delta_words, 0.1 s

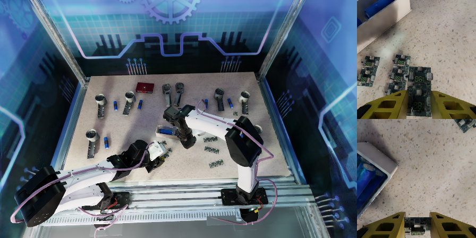R 38 832 392, 7 100 2, 51 -2 -86, 24. L -83 843 323, 62 68 40, 53 1 -85, 24. Camera 901, 0 84 54, 100 0 0

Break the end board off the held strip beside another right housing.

R right 73 up 20 near 4 cw 5 tipleft 2 close 10 L left 14 down 20 near 30 tipaway 2 cw 8 tipright 3 close 7
